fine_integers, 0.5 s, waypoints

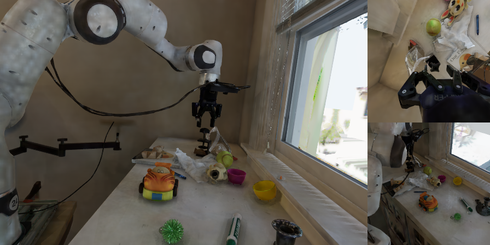R 638 274 136, 1 -2 -100, -97 -25 0, 66. Camera 329 -562 266, 24 96 -14, 97 -23 8
63772,27418,13606,24789,-19137,288,6555

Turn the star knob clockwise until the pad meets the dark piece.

63801,28209,11253,24481,-19698,16,6515
